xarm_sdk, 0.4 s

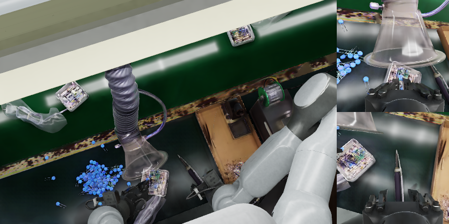R 212 -140 58, 33 10 -94, 28 -96 0, 48. L 270 29 57, 37 -47 -80, -21 -88 42, 10. Camera 126 2 1327, 27 -10 -96, -34 -94 0
right.set_servo_cartesian([211.6, -140.4, 58.3, -179.9, -20.0, 16.3])
right.set_gripper_position(458)
left.set_servo_cartesian([269.9, 28.9, 56.6, 152.0, -25.3, -0.4])
left.set_gripper_position(94)

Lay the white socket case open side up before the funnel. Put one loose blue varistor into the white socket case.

right.set_servo_cartesian([219.4, -141.3, 26.1, -179.7, -20.0, 16.7])
right.set_gripper_position(459)
left.set_servo_cartesian([280.2, 18.0, 26.8, 152.1, -25.2, -0.3])
left.set_gripper_position(42)
